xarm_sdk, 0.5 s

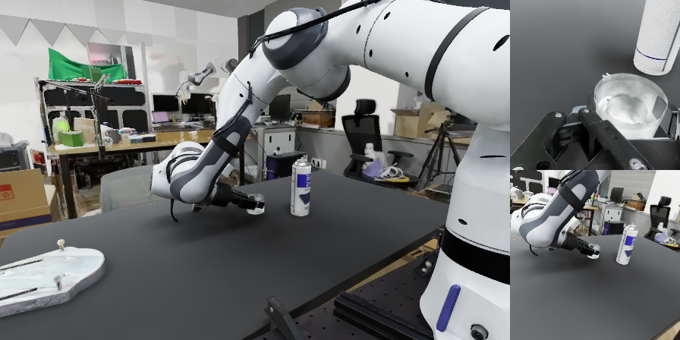R 605 15 38, -5 -94 -35, -100 5 1, 58. Camera -125 439 358, 84 -48 -24, -49 -87 0
arm.set_servo_cartesian([605.2, 15.1, 38.3, 178.8, -69.8, -91.8])
arm.set_gripper_position(563)

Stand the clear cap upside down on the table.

arm.set_servo_cartesian([607.5, 13.6, 43.8, 180.1, -70.1, -92.3])
arm.set_gripper_position(180)
